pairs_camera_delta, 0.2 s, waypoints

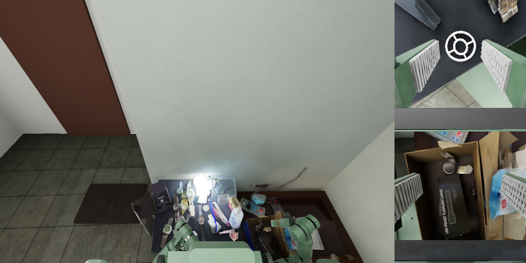R 485 544 1072, -1 47 88, 100 1 0, 85. L -83 680 1093, -2 71 71, 79 44 -42, 51. Camera 1280, 2 -71 -71

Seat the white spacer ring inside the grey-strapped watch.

L: position x=+0 y=+2 z=+1 rotation rx=-0.1 ry=+0.0 rz=+0.1 grip=+1
